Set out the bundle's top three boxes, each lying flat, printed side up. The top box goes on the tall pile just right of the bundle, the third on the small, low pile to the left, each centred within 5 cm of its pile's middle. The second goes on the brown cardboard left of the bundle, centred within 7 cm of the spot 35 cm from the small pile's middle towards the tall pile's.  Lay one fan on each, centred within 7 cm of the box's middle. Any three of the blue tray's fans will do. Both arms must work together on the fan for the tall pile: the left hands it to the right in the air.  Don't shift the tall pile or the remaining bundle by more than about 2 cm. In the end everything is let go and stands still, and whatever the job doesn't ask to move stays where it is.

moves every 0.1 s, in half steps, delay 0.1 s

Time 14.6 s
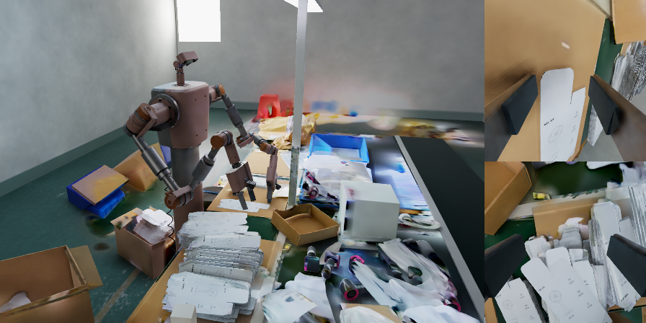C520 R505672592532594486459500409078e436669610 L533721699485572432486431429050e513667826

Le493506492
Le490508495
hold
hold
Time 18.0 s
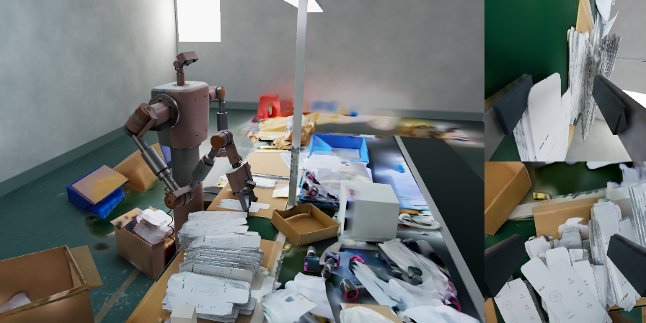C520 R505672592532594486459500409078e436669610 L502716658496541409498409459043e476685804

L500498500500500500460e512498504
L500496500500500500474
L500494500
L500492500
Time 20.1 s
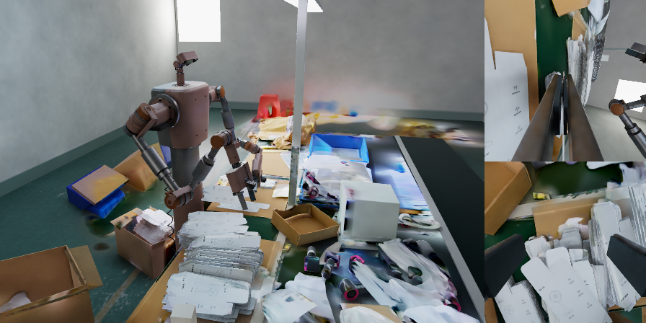C520 R505672592532594486459500409078e436669610 L516703695486542411492409458002e494676837

L556502616501508502500
L556502616501508502500
L558502615503508503500e508462567
L555502614503508503500e499470554
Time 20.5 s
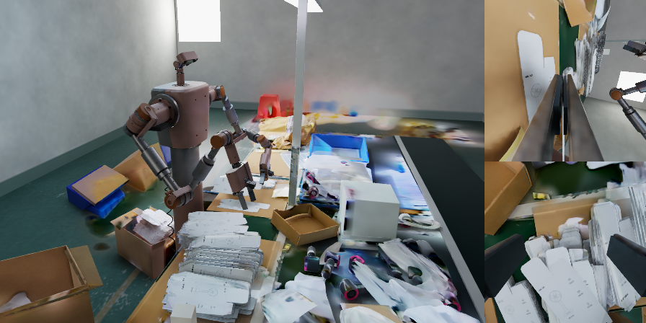C520 R505672592532594486459500409078e436669610 L527702719479543412488410459002e501666855

L558500615501508502500
L556502616501508502500
L558502615503508503500
L557502613503508503500
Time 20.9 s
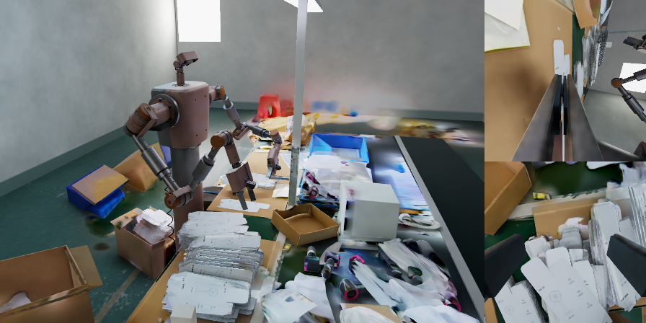C520 R505672592532594486459500409078e436669610 L537704743471543415485410459002e502660864

L555500608501508502500e506482517
L552500605501508502500e508486510
L541508583
L532516563503502501500
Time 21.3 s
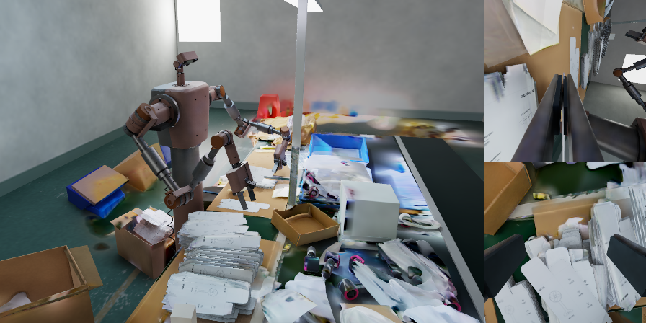C520 R505672592532594486459500409078e436669610 L547704764467544417483410460002e504656867

L520528542
L512536527
L506532517
L504526511
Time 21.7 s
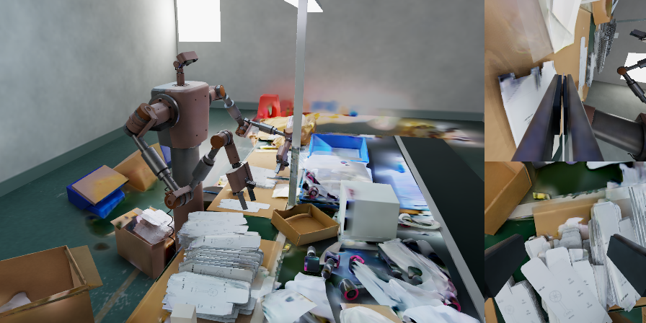C520 R505672592532594486459500409078e436669610 L550711771466545417483410459002e505655866

L499520498502500499540
L496516489504500499540e498512488
L498512494506500498531
L503508503508500497510
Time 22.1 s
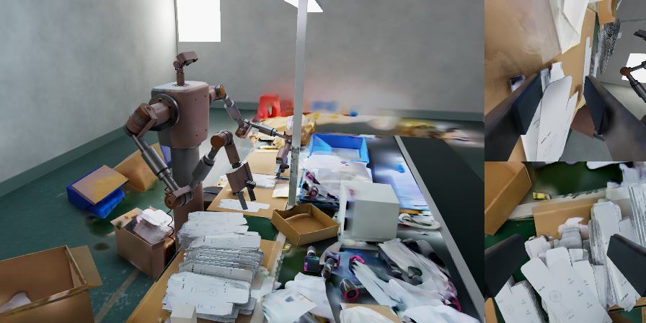C520 R505672592532594486459500409078e436669610 L550714770466546418482411458048e505656865

L505510507517500494500
L505510507524500491500
L503506508529502487500
L502506510533502486500
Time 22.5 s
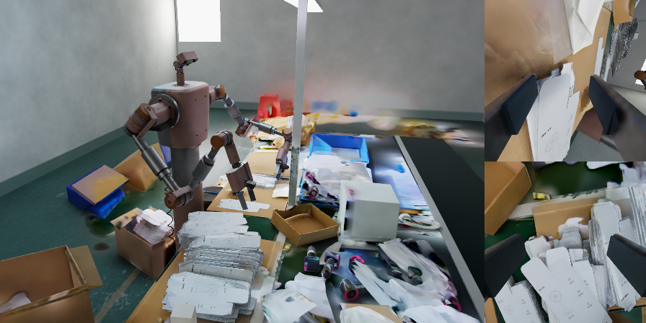C520 R505672592532594486459500409078e436669610 L550716772469561427478421443050e506654868

L504504511527502486500
L504504511519502489500
L502502506509500495500
hold
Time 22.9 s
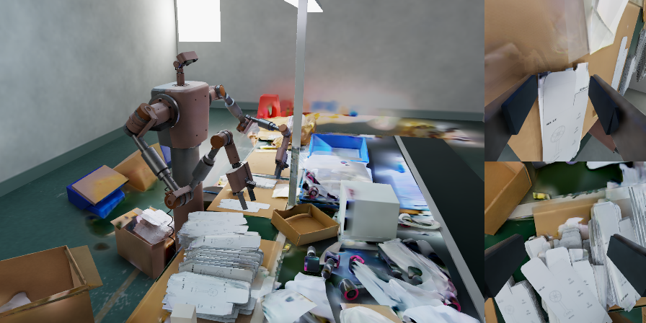C520 R505672592532594486459500409078e436669610 L551717774474573437472432433050e508650870

hold
hold
L501480504500500500528
L502460506500500500528
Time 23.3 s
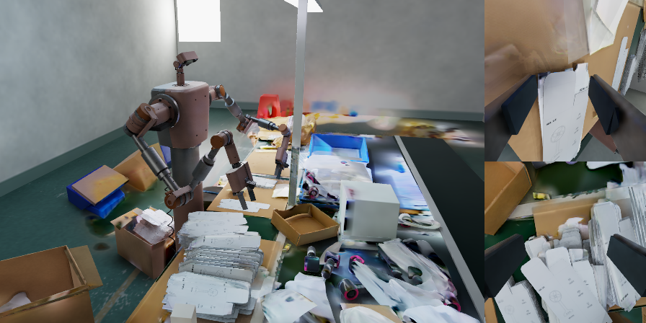C520 R505672592532594486459500409078e436669610 L551716774474573437472432433070e508648872

L513446500504494488508
L521438494508490476500
L530450489513486459500
L538464482517478449500
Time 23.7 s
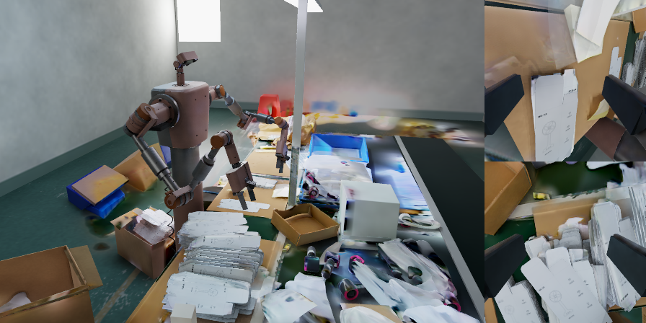C520 R505672592532594486459500409078e436669610 L557704773493580440468441426078e507645876

L536468476518478444500
L536468476517480442500e470554481
L535468474519480442500e466582455
L535468472517478442500
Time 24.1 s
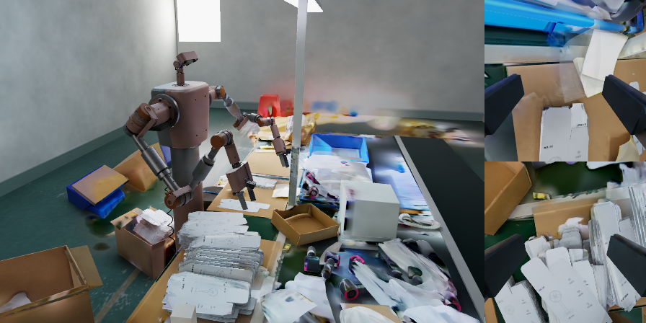C520 R505672592532594486459500409078e436669610 L567698769537581455464468412078e502652873

L534468470516480445500
L535470472517478447500
L529474474513480455500
L521478477511484462500
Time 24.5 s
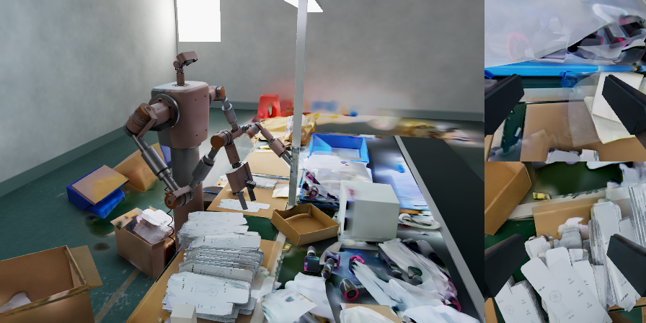C520 R505672592532594486459500409078e436669610 L575690764572563472470492405078e495668859

L514488486508488476500
L507494491503494486500
L503498497502498495500
hold
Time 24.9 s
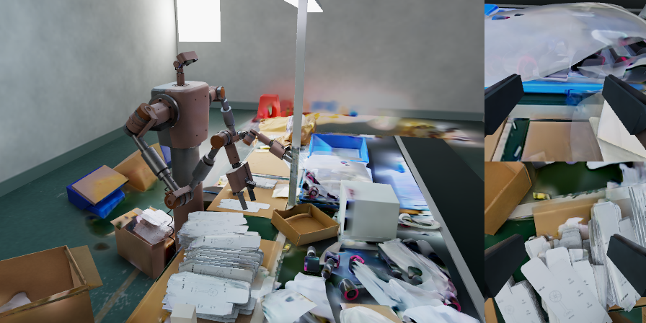C520 R505672592532594486459500409078e436669610 L577689763581555479475499403078e492673851

hold
hold
hold
L501512504497502492500
L503524509494506485500
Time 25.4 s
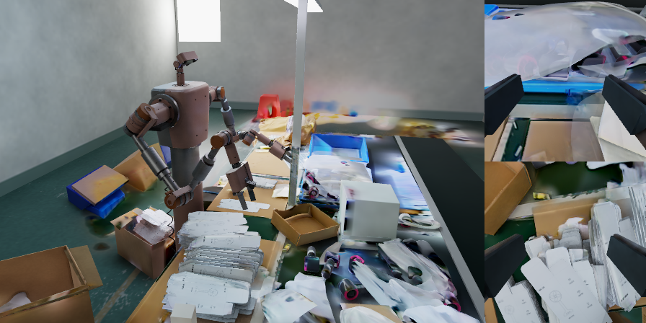C520 R505672592532594486459500409078e436669610 L578688762583552478475498403078e488673854

L505550524490510472500
L508566533485514461500
L503576537493514464500
L504566535495512468500
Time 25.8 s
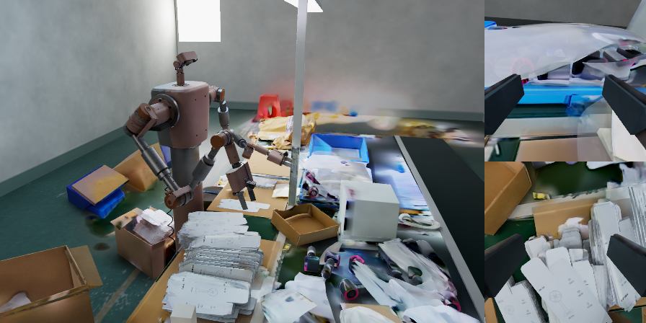C520 R505672592532594486459500409078e436669610 L580700767590528466466495406078e475674863

L503544525498508477500
L502532516504506488500
L502512506500502494500
L501504504
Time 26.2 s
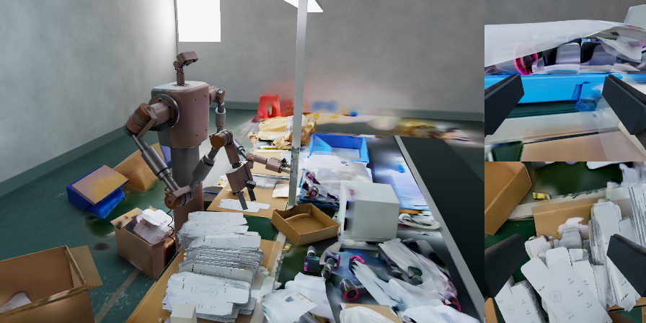C520 R505672592532594486459500409078e436669610 L580706770591517461461497408078e466675865

hold
hold
hold
L514500497501502502500
L528500494
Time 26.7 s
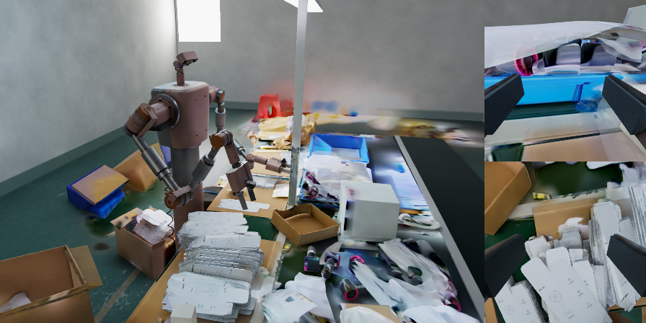C520 R505672592532594486459500409078e436669610 L581707769590517461461497408078e467675864

L533500492
L533504490
L532504488
L531504486
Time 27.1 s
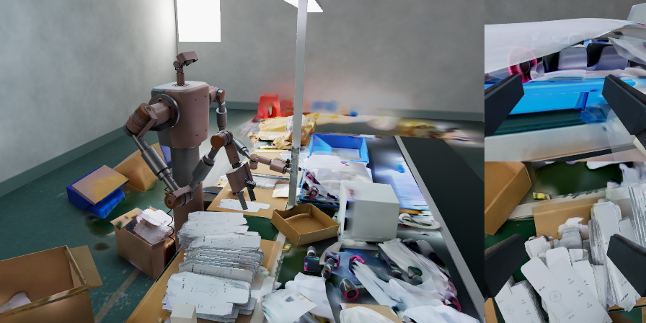C520 R505672592532594486459500409078e436669610 L588707768590517461461497408078e472675862

L531504486
L531506486
L535506485
L537506484
